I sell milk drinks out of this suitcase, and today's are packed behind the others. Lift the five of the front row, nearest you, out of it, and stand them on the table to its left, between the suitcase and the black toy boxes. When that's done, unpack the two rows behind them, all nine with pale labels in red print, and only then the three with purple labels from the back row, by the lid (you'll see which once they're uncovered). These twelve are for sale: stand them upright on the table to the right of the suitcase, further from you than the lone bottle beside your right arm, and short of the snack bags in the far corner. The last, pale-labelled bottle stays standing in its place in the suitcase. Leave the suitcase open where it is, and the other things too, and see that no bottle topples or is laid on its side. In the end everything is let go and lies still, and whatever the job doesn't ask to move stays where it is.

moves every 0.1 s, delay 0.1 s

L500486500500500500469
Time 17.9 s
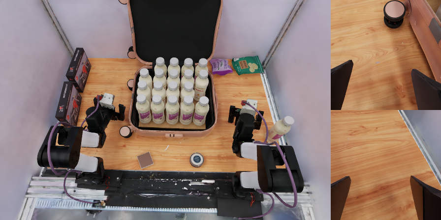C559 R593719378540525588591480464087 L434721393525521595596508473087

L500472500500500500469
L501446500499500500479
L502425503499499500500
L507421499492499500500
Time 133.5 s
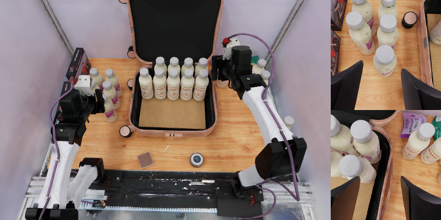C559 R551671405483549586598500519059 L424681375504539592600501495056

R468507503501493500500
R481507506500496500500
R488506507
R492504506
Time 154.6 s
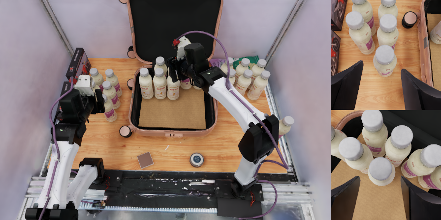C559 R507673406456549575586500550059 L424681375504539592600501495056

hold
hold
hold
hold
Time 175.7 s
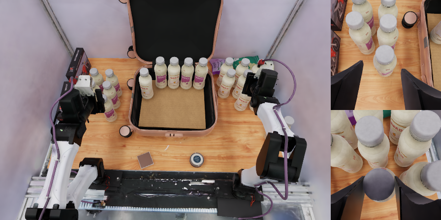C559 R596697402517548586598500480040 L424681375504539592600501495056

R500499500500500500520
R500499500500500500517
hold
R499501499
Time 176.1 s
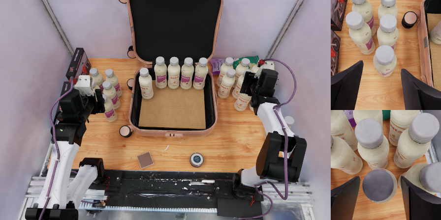C559 R596696403518547587598500480059 L424681375504539592600501495056

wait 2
R498489490
R496476481
R492462474
R490447471
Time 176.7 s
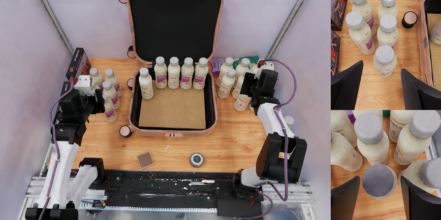C559 R596696400517549585598500480059 L424681375504539592600501495056

R473443480503494500500
R457450488501489500500
R433466495498482500500
R419476499497478500500
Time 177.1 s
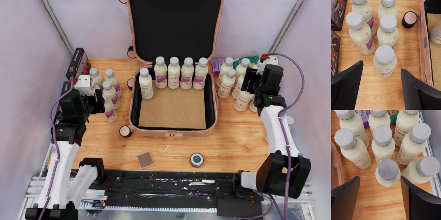C559 R588680396512545589599500486059 L424681375504539592600501495056

R413481501497476500500
R414482503497477500500
R415484507498478499500
R415488507498478499500
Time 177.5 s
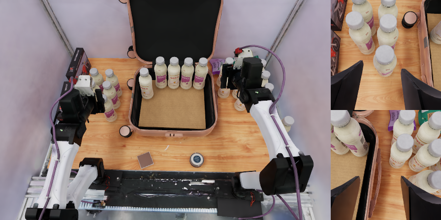C559 R560674398489546588599500512059 L424681375504539592600501495056

R415490507498479499500
R416489507498480499500
R415488508499481499500
R414489507500482499500
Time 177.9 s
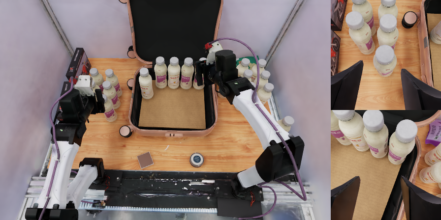C559 R532672401469548582594501535059 L424681375504539592600501495056

R414492506500483499500
R415493506500484499500
R417494507500486499500
R418496507499487499500
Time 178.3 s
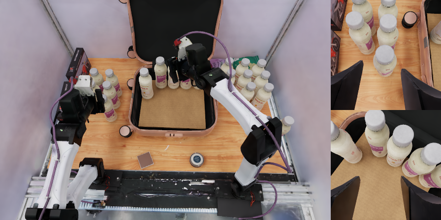C559 R504671405453547575585501553059 L424681375504539592600501495056

R427499506499489499500
R436502504499491498500
R456506501499494498500
R469505500499496498500
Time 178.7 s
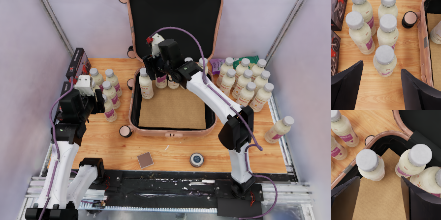C559 R480672409444547568578501563059 L424681375504539592600501495056

R486502498
R494496498
R498494496
R498493495
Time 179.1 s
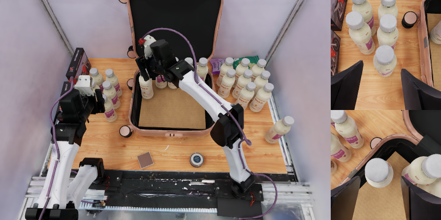C559 R474675410443549566576501565059 L424681375504539592600501495056

R498492496
R498493496
R498496497
hold
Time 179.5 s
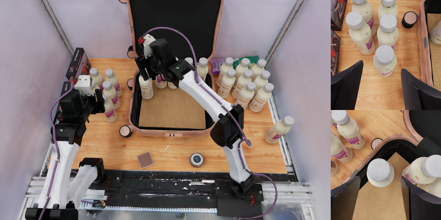C559 R474673409443548567576500565059 L424681375504539592600501495056

hold
hold
hold
hold
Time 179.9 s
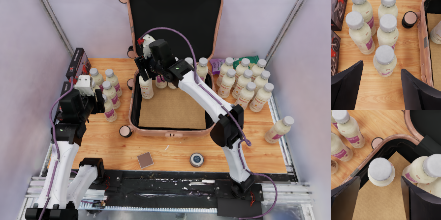C559 R474673409443549567576500565059 L424681375504539592600501495056

R497507504
R494515508
R490524512
R487532516
R487532516
R490529513
R493519509
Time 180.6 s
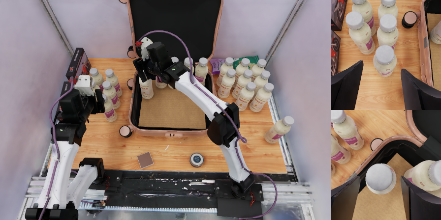C559 R471679412444549566576500565059 L424681375504539592600501495056

R496511506
R497506505
R498507504
R498507503
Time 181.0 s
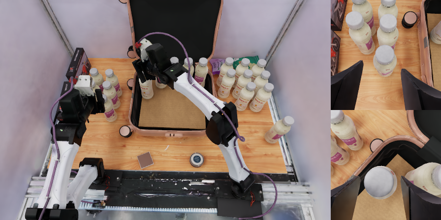C559 R470681413444549566576500565059 L424681375504539592600501495056

R498508503
R499508502
R499506502
R500504501
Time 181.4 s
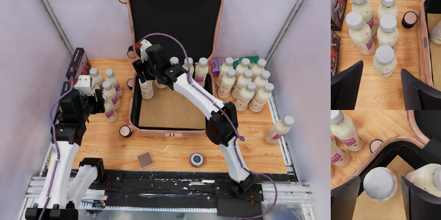C559 R470683413443549567576500565059 L424681375504539592600501495056

hold
hold
hold
hold
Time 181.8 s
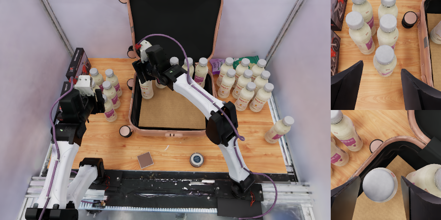C559 R470683414443548567576500565059 L424681375504539592600501495056

hold
R500500500499500500466
R500500500499500500466
R500500500500500500476
R500500500500500500486
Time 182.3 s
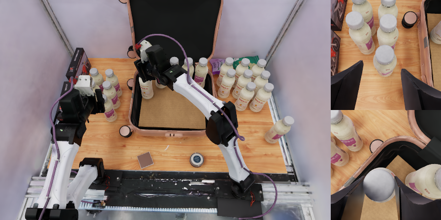C559 R470683414443548567576500565040 L424681375504539592600501495056

R500500499500500500486
R500500500500500500486
R501476498503500503490
R503453497507500506490
R509426489509500508490
R516400482511500510490
R527377476513501511490
R535355473517501515490
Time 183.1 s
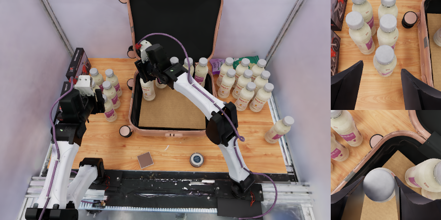C559 R472682411445553565576500565040 L424681375504539592600501495056

R548353474519504516490
R562361475519506515490
R580379480518510514490
R591398485516513512490
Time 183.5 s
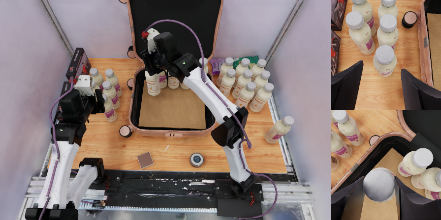C559 R482662406445549568578500562040 L424681375504539592600501495056

R596418489514516510490
R594430491514516508490
R590438493514517507490
R588442492514517507490
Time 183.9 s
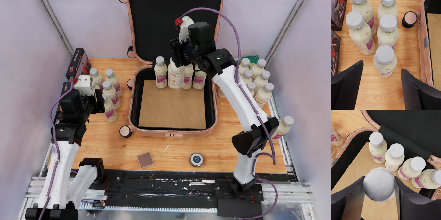C559 R511650405457547577588500548040 L424681375504539592600501495056

R588443492515519506490
R589444491517519506490
R588449491517520505490
R587455492518520504490
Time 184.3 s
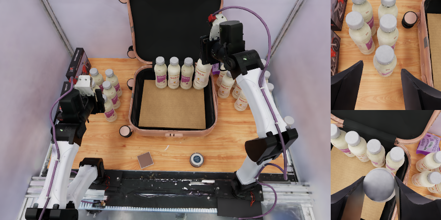C559 R540649406475549584596500528040 L424681375504539592600501495056

R576464495519519503490
R566472499520516503490
R549483503521512502490
R539488507522510501490
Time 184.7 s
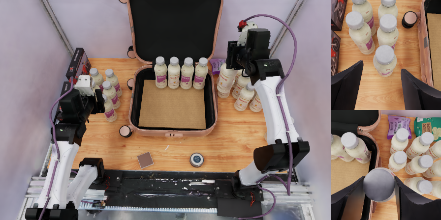C559 R565657403494552585600500507040 L424681375504539592600501495056

R527499511524507501490
R519506514525505500490
R511505516527503500490
R506499519527501500490
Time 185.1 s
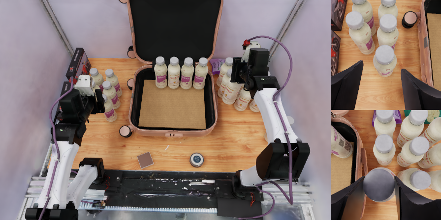C559 R574679402501555583600500499040 L424681375504539592600501495056

R503483521529500500490
R503470523530500500490
R503458524530501500490
R502453523528500499490
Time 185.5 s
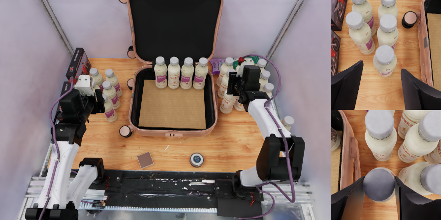C559 R575696402502554584600500498040 L424681375504539592600501495056

R502475513516500500490
R501500504504500500490
R501499502
R501499502
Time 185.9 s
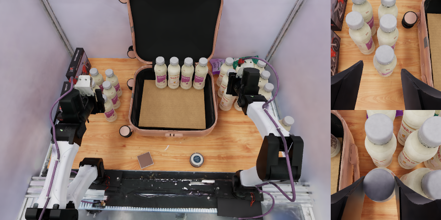C559 R575697404502549587600500498040 L424681375504539592600501495056

R501498502
R501498501
R501498501
R501498501
R501498501
R501498501
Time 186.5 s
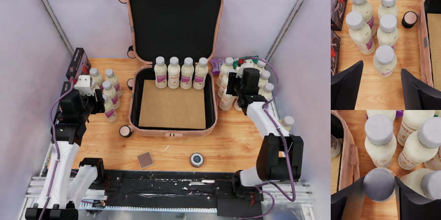C559 R575697404502549587600500498040 L424681375504539592600501495056

hold
hold
hold
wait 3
R500499500501500500520
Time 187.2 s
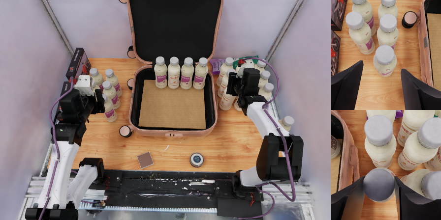C559 R575697404502548588600500498040 L424681375504539592600501495056

R500499500501500500520
R500499500500500500518
hold
hold
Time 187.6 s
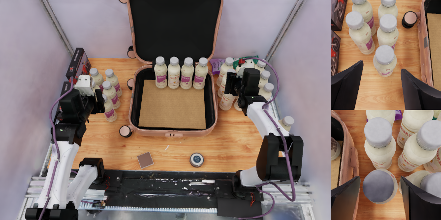C559 R576696405502547588600500498059 L424681375504539592600501495056

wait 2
R500488489
R499476481
R498460474
R498447472
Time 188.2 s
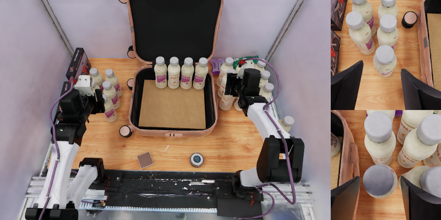C559 R575695402502549587600500498059 L424681375504539592600501495056

R488443487501497500500
R478450500499494500500
R460463520497490500500
R444476534494486500500
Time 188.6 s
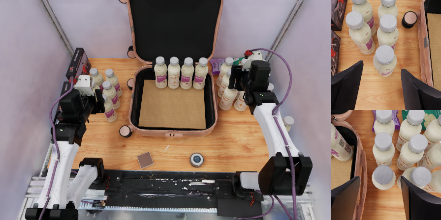C559 R573675399500543590600500500059 L424681375504539592600501495056

R436491543493485499500
R435498546493486499500
R443504541494488499500
R450505537496490499500
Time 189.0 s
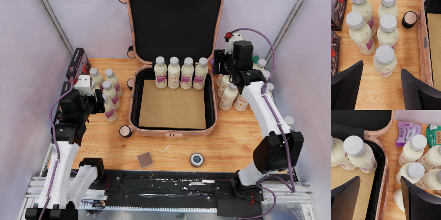C559 R554669414486546588599500516059 L424681375504539592600501495056

R465509527497494499500
R475511519498496499500
R486508509
R492502505
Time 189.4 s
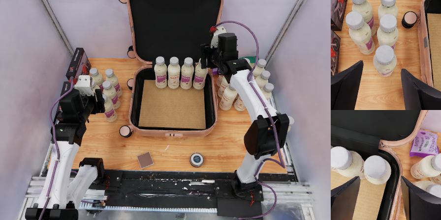C559 R543673422480549585597500523059 L424681375504539592600501495056

R494496503
R494495503
R494495503
R495498502
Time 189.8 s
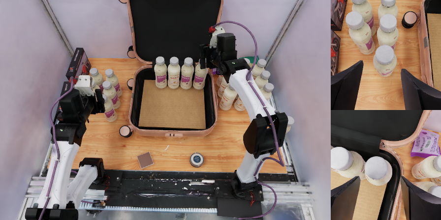C559 R543673423480549585597500523059 L424681375504539592600501495056

R497502501
R499505501
R501504501
hold
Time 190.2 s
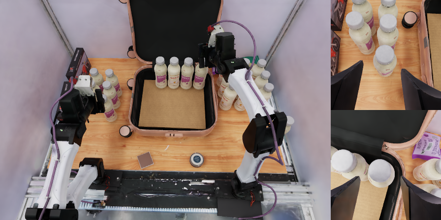C559 R541673423479548585597500524059 L424681375504539592600501495056

hold
R501498499
R501498499
R501498499
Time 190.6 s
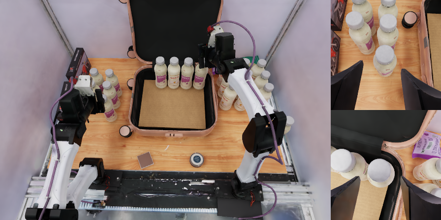C559 R541673423479549585597500524059 L424681375504539592600501495056

R500498499
R500498499
R500498499
R500498499
R500498499
R500498499
hold
R500498499
R500498499
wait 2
R499506504
R498514509
R496523514
R495532519
R495537519
R495540518
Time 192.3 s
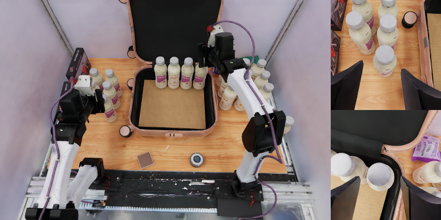C559 R541674425479547586597500523059 L424681375504539592600501495056

R497532513
R497521509
R498516507
R498516506
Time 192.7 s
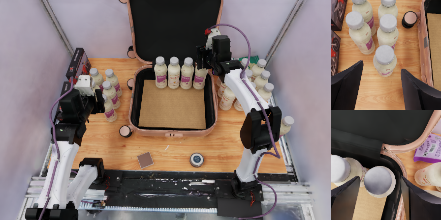C559 R540679428480548585597500523059 L424681375504539592600501495056

R499517505
R499517505
R499517504
R499513503
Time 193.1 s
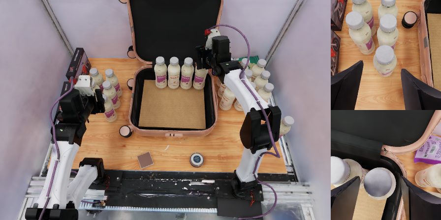C559 R540681429479548585597500523059 L424681375504539592600501495056

R500507502
hold
R500496500
R500497500
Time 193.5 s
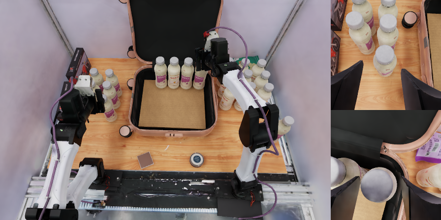C559 R540684429480549585597500523059 L424681375504539592600501495056

R500497499
R500498499
R500497499
R500498499
R500498499
R500498499
R500498499
R500498499
R500498499
R500498499
R500498499
R500498499
R500498499
R500498499500500501466
R500498499500499501466
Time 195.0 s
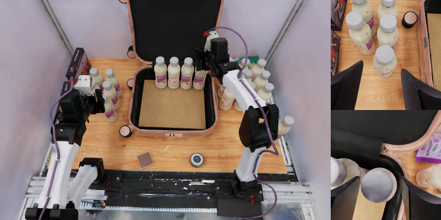C559 R540684429480549585597500523054 L424681375504539592600501495056

R500498499500499501475
R500498499500500500486
R501498500500500500486
R501498500500500500486
R501487499
R502475500
R503464499
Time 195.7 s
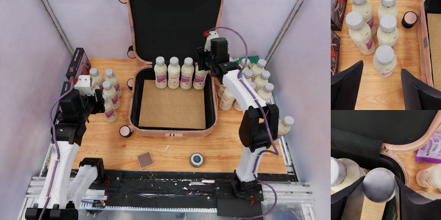C559 R540684429480550584597500523040 L424681375504539592600501495056

R502455501
R501468502
R501487501
R501504501
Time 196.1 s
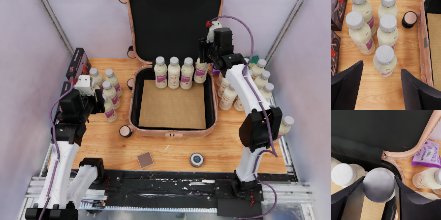C559 R540670429479546586597500524040 L424681375504539592600501495056

R501508501
R501505504
R500502505
R500501506
